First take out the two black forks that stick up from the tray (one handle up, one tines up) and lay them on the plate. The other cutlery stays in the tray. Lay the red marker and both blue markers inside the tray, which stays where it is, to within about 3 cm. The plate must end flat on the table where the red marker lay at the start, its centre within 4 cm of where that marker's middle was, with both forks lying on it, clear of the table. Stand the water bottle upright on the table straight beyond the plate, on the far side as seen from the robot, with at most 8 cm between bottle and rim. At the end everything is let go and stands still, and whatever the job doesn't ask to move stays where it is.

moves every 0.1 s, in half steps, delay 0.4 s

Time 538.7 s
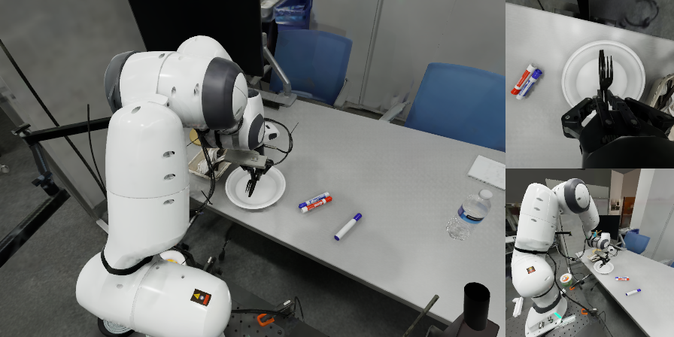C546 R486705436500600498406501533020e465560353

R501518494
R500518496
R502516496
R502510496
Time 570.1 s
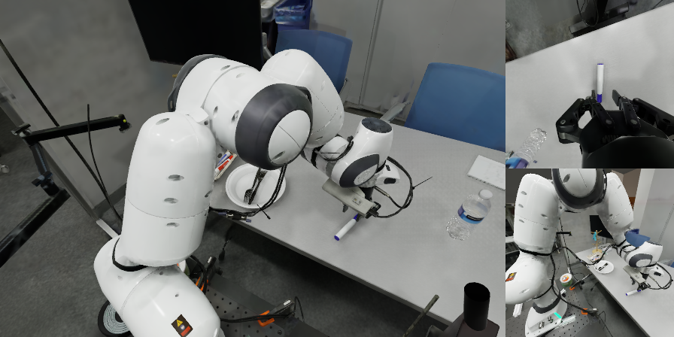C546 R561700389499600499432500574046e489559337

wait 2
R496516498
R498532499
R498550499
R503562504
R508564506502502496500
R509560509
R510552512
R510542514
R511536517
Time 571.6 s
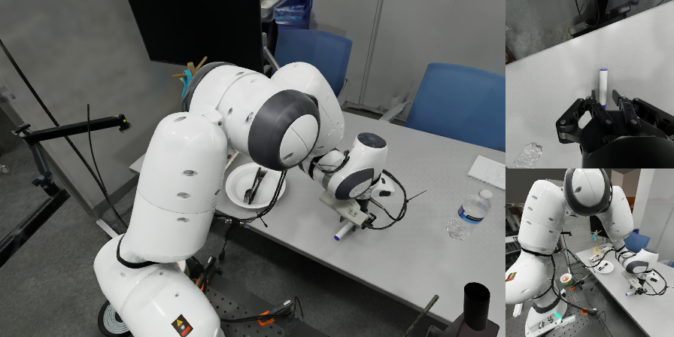C546 R560711386498600498434501575046e492563340

R511528517
R511522517
R511516517
R511514517
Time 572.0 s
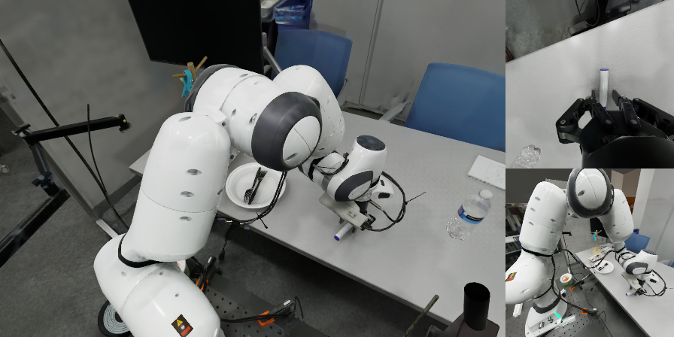C546 R560713387499600498434501575046e493565341

R511512517
R509512514
R507510508
R505506503
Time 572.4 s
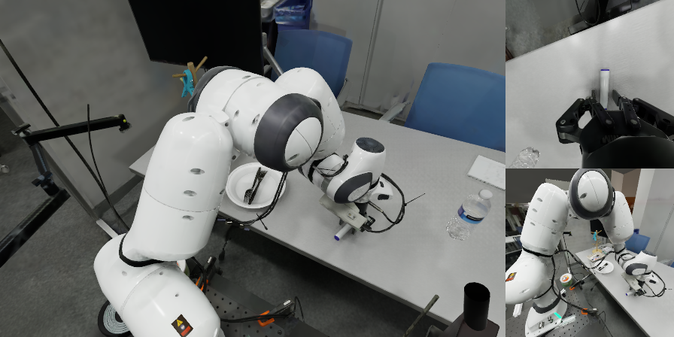C546 R560715387499600498434501575046e494566342

R503502499
hold
hold
hold
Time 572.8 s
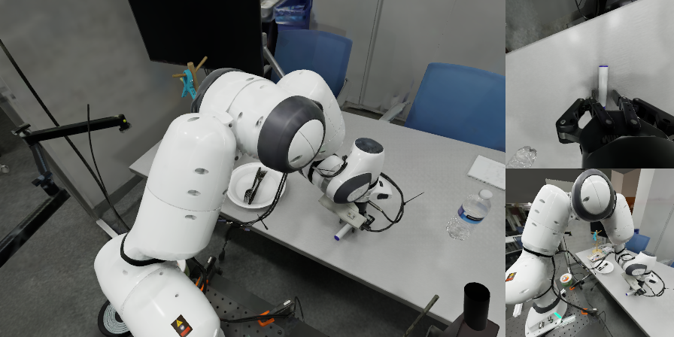C546 R561716389500600499434500575046e495567342

R498498499
R498498499
hold
hold
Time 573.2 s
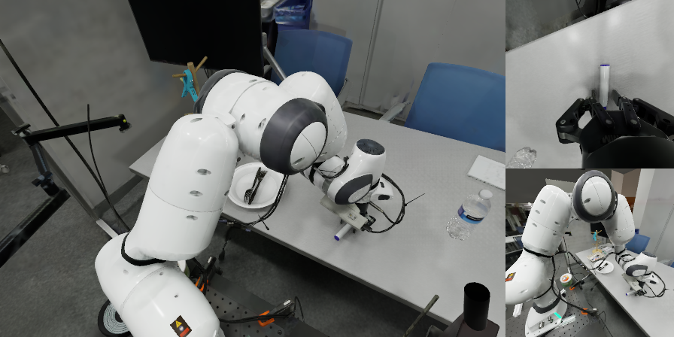C546 R562717389500600500434500575046e495568342

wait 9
R498498499500500500460
R498498499500500500460
R498498499500500500460
R498498499500500500468
R497498496500500500478
R497498496500500500481
R497498496500500500481
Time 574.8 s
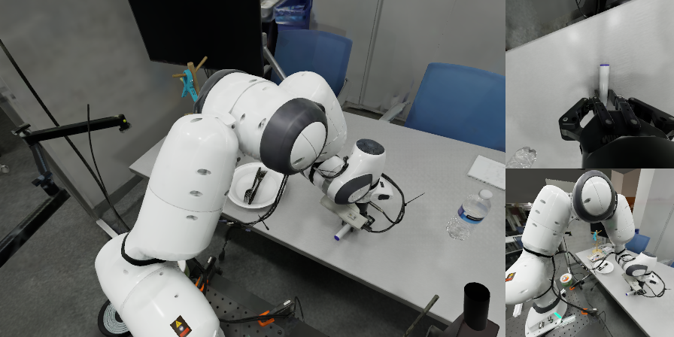C546 R562717389500600500433500575027e495568342

R497498496500500500481
hold
hold
hold
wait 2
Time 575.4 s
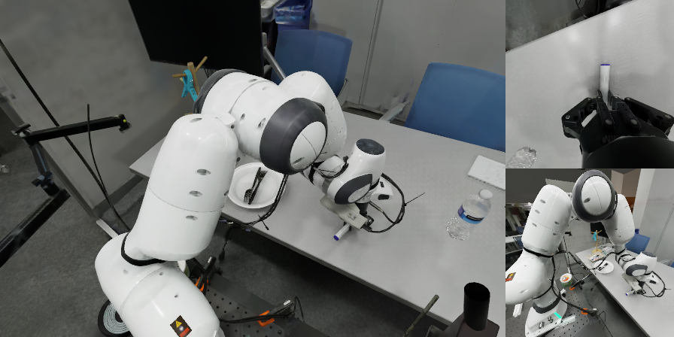C546 R561717389500600500433500575018e495567342

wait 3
R502486501
R502472501
R499450502
R496432500
R484418501
R476410503
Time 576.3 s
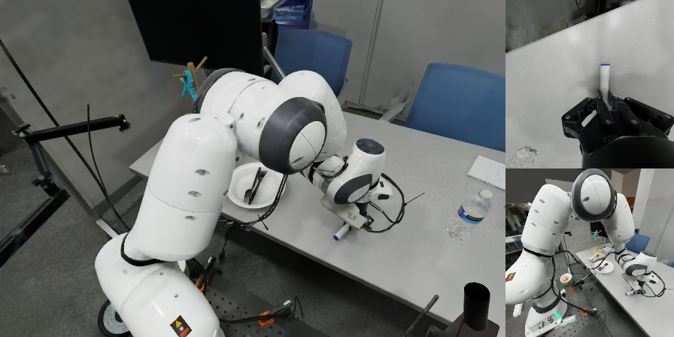C546 R561716389500600500433500575018e495567342

R468418506
R465428507495500502490
R472454501493500501490
R480476494493502501490
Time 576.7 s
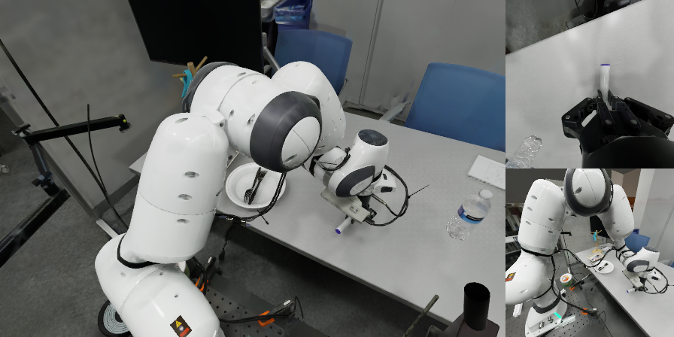C546 R562707390500600502434499575018e492562339

R489494490491504500490
R495502488491504500490
R497502492491504500490
R498500495491504500490
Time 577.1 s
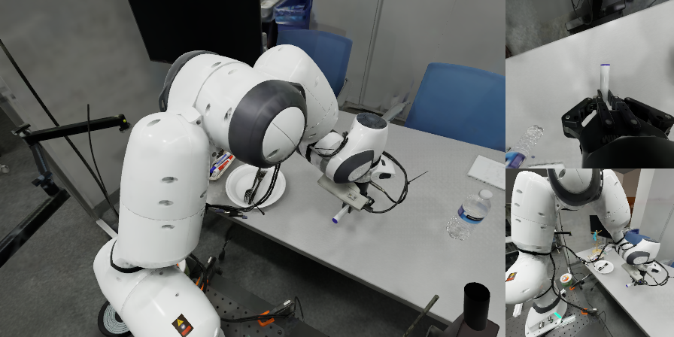C546 R558697393500600503432497573018e487556335

R501500498494504499490
hold
R505498503
R505498503
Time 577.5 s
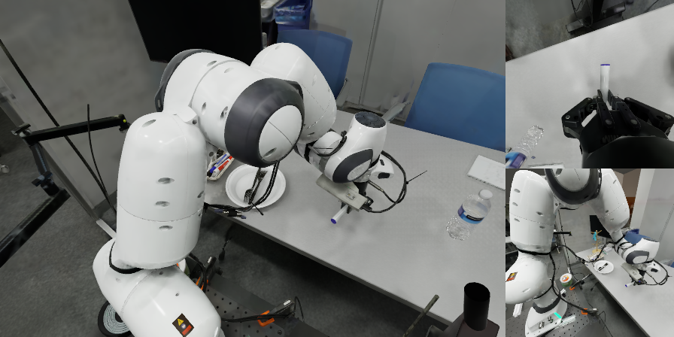C546 R557696392499600502432498573018e486556335

R505500503
R504502502
hold
hold
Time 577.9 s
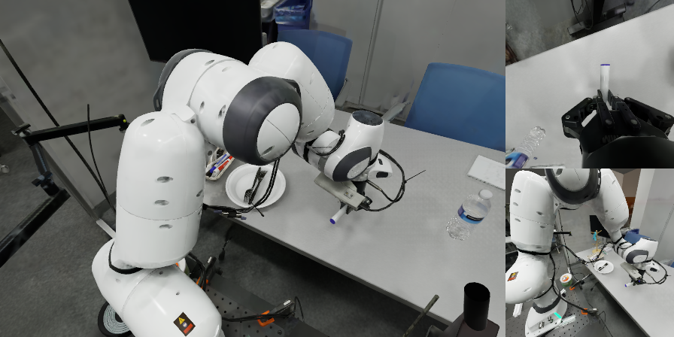C546 R557696391500600500433500574018e485556335

hold
hold
hold
hold
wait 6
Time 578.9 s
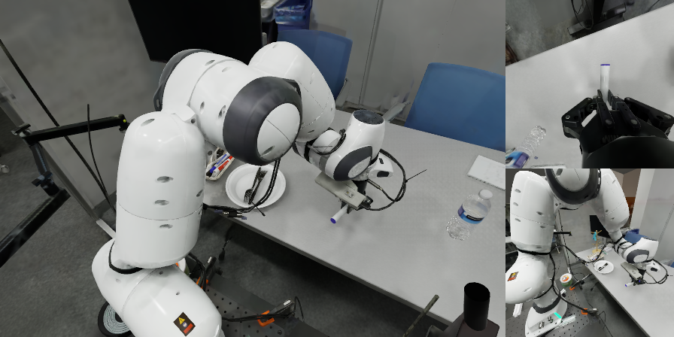C546 R557696391500600499433500575018e485556335

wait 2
R485498512
R467498524
R446496539
R428496548500498500490
R415494550500496500490
R410492548500494500490
R409490545
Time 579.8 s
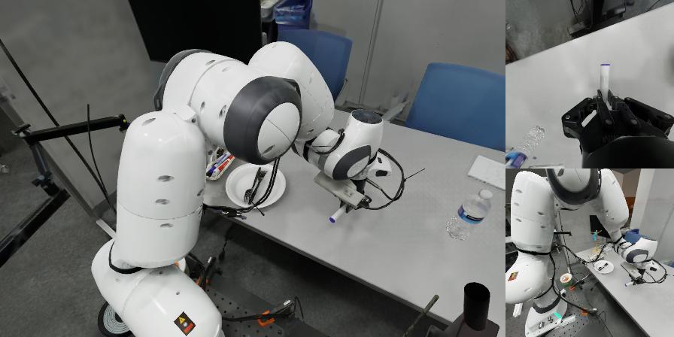C546 R556696393500600499433500574018e485556336

R411486541501494498490
R412482540501494498490
R412480540503494499490
R412480540503494499490
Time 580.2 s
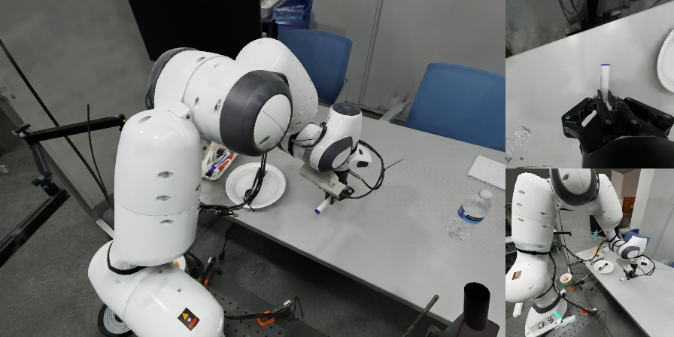C546 R545697403499600499431500572018e481556339

R413480538503494499490
R413482538501494498490
R413482538501494498490
R413482538501494498490
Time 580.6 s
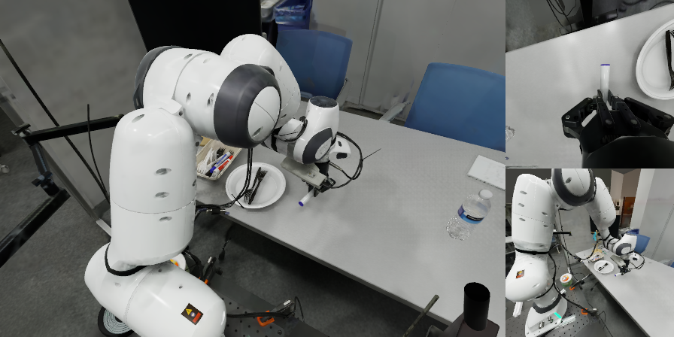C546 R533697411499600499428500569018e477556341

R412482540503494499490
R413480541503494499490
R417480542501494498490
R419480543501492498490
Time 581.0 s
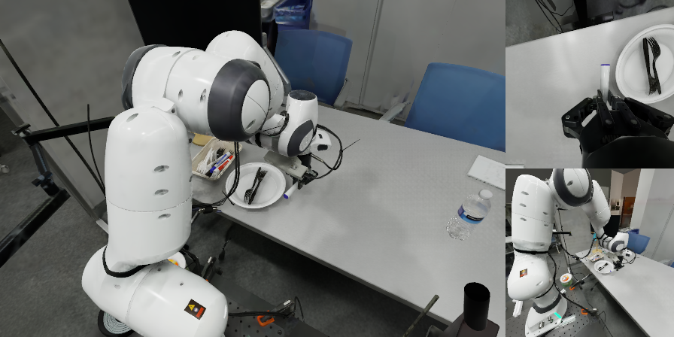C546 R520697419499600499425500566018e473555343

R420482546501492498490
R420484546500494500490
R421486544500494500490
R421488547498494499490
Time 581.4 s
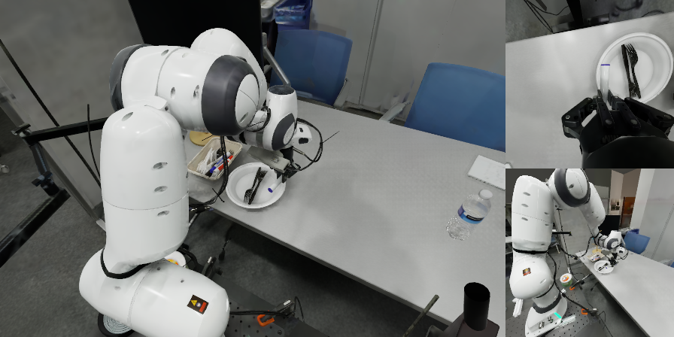C546 R508696427499600499422500563018e469555345

R423492548497494501490
R422496550497494501490
R423500552497494501490
R423500552498494499490
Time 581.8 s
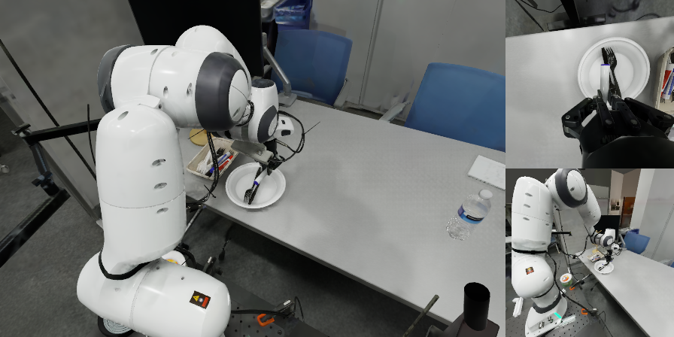C546 R495694435500600501419499559018e465555347

R422500554498494499490
R422500554498494499490
R422500554497494501490
R422500554496494500490
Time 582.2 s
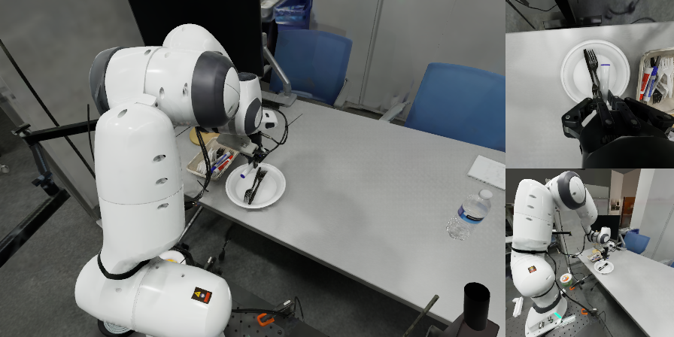C546 R483693443499600501417499555018e462557349

R424500555
R423500557498498499490
R423500557
R423504557
